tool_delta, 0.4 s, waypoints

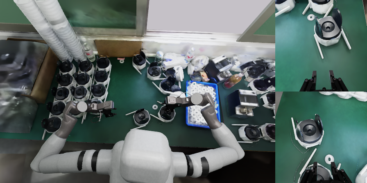R 197 966 307, -65 76 6, -1 -9 100, 30. L -138 988 277, 67 73 9, 5 7 -100, 29. Camera 1145, 2 92 40, 100 -2 0

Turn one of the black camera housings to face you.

R545462551535487470499 L488545569475488517499
